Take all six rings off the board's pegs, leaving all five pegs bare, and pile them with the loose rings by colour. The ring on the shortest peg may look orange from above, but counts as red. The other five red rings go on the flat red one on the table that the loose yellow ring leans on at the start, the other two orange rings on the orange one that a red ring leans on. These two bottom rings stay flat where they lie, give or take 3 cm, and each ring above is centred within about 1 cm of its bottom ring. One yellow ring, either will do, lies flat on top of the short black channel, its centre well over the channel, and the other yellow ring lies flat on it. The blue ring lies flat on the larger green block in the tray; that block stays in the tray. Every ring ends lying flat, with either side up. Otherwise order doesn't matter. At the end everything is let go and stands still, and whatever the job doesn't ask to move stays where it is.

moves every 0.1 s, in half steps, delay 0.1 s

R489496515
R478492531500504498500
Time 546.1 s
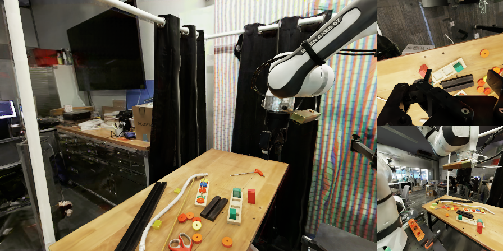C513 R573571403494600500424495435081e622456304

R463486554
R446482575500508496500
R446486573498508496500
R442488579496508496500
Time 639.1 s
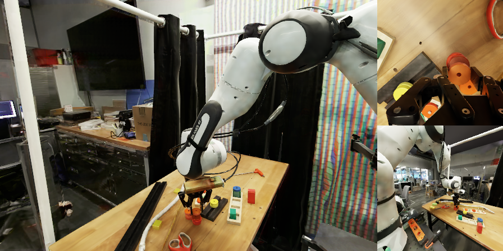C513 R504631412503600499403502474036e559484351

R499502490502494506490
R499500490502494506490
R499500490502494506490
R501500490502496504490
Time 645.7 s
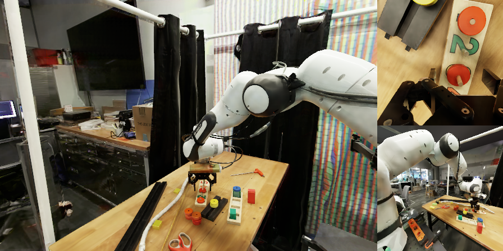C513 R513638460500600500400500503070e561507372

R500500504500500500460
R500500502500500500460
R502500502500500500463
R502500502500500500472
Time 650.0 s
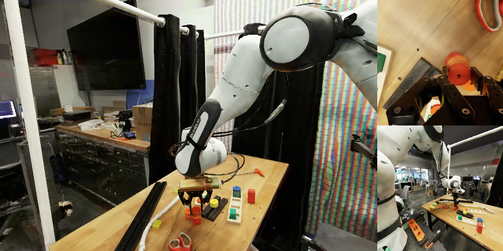C513 R504629412502600500400501492036e559483349

R503496490
R502494494
R502490498
R502490498
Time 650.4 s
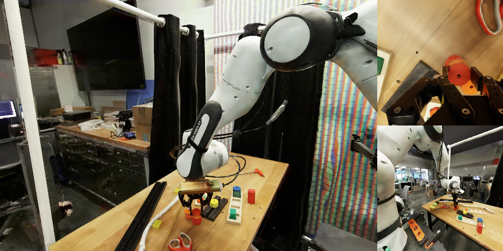C513 R504630410500600501400501492036e559483349

R500492498
R500494498
hold
hold
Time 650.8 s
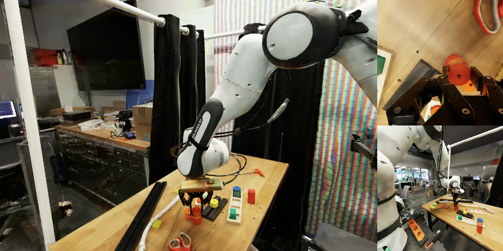C513 R504629411500600501400500493036e560482349

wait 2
R500510500
R498516500
R498518502
R498518504
R498518506
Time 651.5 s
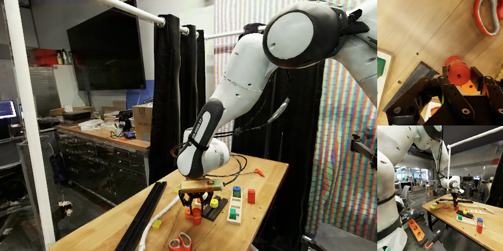C513 R504629410500600500400500493036e560482349

R498516506
R496516506500498498522
R496514508500498498522
R493510510500498500522
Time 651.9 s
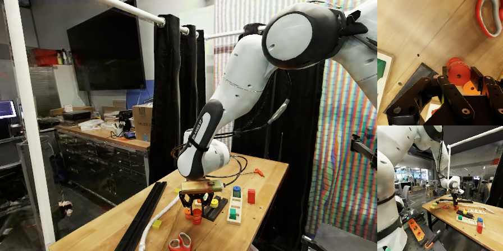C513 R505630409500600499400500493040e560482349

R491506510502498500513
R497482510502500500505
R505460510
R512456537500502500506
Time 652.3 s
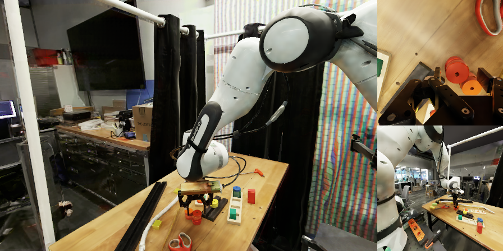C513 R504631410500600500400500493058e559483350

R519456561500504498505
R524462581498506498500
R523470563496504496500
R523484565496504496505
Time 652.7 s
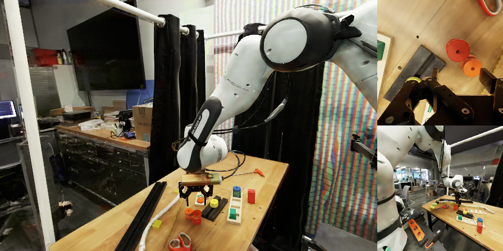C513 R505626420499600501400499495064e561483352

R520496569496504496505
R522504581496504496500
R517506563496504496500
R515522557496504496505
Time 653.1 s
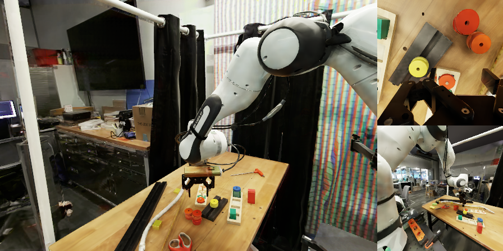C513 R507625430499600501400499497069e562485356

R512532547498504496505
R508538540
R508536536
R506528530496502496500
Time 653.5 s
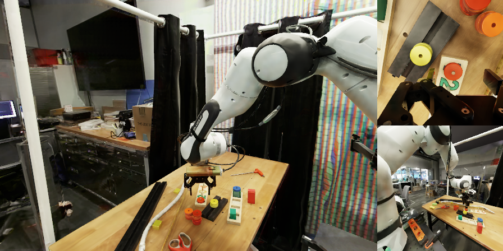C513 R509629438499600501400499499074e561490361

R505522520
R501518512
R502516504
R500514500
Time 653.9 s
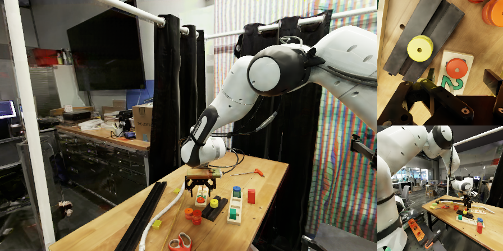C513 R510634441500600501400500500074e560495363

R502514498
R502514498
R500512498
R500506500
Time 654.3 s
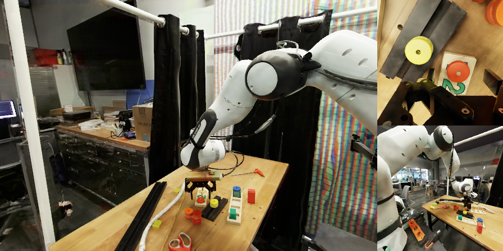C513 R510637441500600500400500500074e559497364

hold
hold
R500494500
R500494498
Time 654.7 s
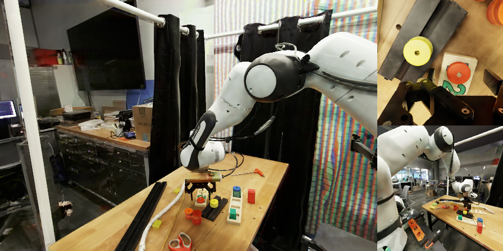C513 R510638441500600500400500500074e559498364

R502496498
R504496496
R504498496
R502498498
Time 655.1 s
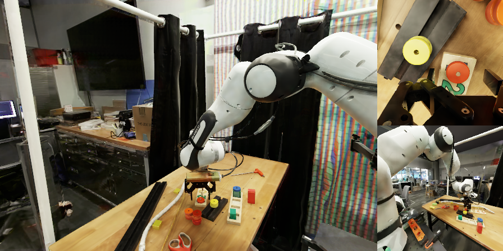C513 R510638441500600500400500500074e559498364

hold
hold
hold
hold
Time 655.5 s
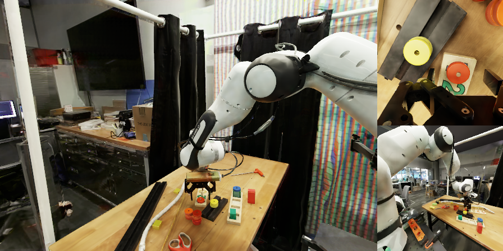C513 R510638441501600499400501500074e559498364

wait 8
R502500498502500500460
R502500498502500500460
R502500498502500500460
R500500498502500500460
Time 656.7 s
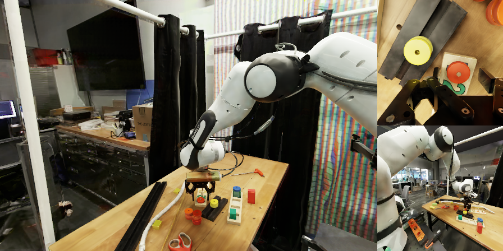C513 R510638441501600499400501500056e559498364

R500500498502500500469
R500500498502500500478
R502500498500500500484
R502500498500500500484
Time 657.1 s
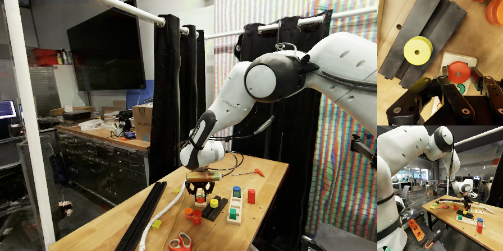C513 R510638441501600499400501500036e559498364

R509486488500502502484
R515470479
R511442477502500502490
R503418476502498500490
R488416455502494500490
